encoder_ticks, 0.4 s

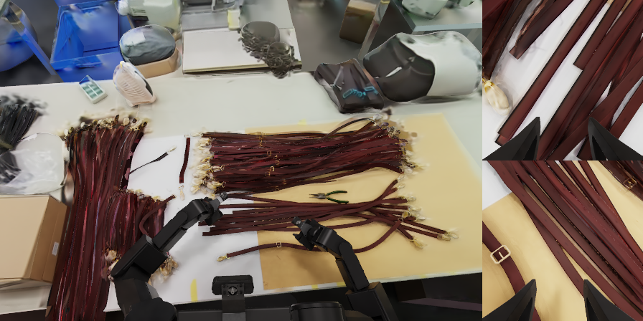R joints 2 42 5 -112 -42 35 63, 340 -247 87, 43 41 -80, 79 -60 12, 43. L joints 34 -27 -48 95 44 -11 -74, 437 80 68, 25 -35 -90, -83 -56 -1, 43. Camera 20 -29 1245, 49 0 -87, -3 -100 -2
2073,2526,2102,779,1569,2450,2760,43,2438,1736,1505,3132,2550,1921,1208,43

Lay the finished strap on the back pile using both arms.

2044,2574,2139,796,1525,2505,2793,44,2448,1736,1435,3212,2566,1936,1186,44
